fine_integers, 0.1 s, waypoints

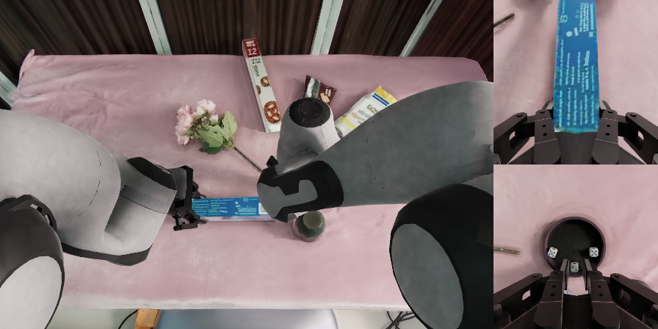R 444 -135 42, -1 1 -100, -49 -87 0, 18. L 386 89 25, 0 -50 -86, -100 -1 0, 43. Camera 128 -33 872, 41 1 -91, -3 -100 -2
44399,-13487,4156,-30330,7978,127,1822,38644,8870,2508,19332,-19179,5211,4292

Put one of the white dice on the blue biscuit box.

44597,-13316,3923,-30305,8063,127,1850,38653,8870,2546,19412,-19139,5128,4301
